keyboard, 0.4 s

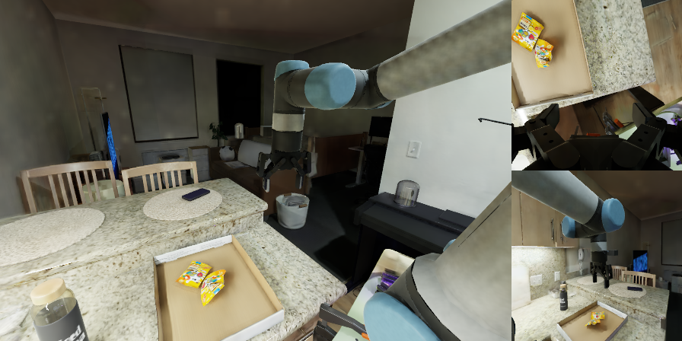R 75 205 522, -2 100 3, 96 1 29, 85. Camera 466, 0 29 96, 100 -1 0

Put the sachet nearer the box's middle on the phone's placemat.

> a67 f91 w8 q32 l1
